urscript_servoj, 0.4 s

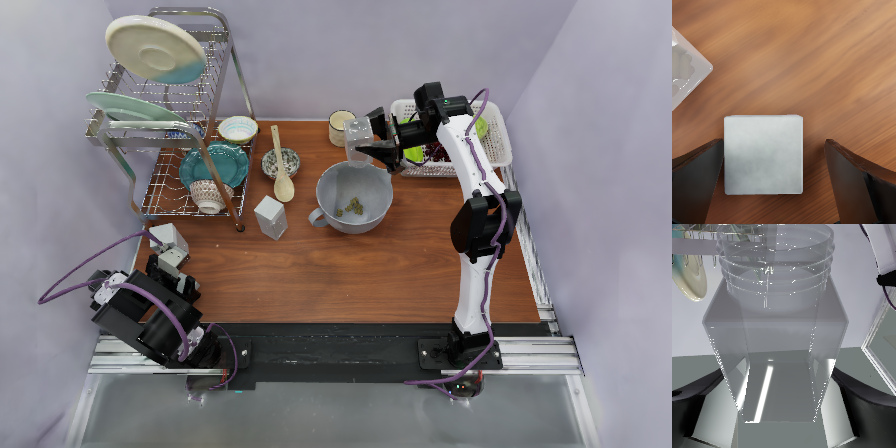R joints 11 124 127 -77 -79 101, 394 -48 350, -15 97 -19, -98 -16 -9, 57. L joints 60 74 27 -43 47 90, 168 396 27, 63 -36 -69, -49 -87 0, 80. Camera -160 5 965, 48 -1 -88, 0 -100 1
servoj([0.1997, 2.1574, 2.2097, -1.3384, -1.3751, 1.7693]) # right
rq_move(86) # right
servoj([1.0462, 1.2993, 0.4765, -0.7448, 0.8121, 1.5671]) # left
rq_move(18) # left

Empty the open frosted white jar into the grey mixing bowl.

servoj([0.1986, 2.2111, 2.2983, -1.5147, -1.4291, 1.6999]) # right
rq_move(209) # right
rq_move(15) # left
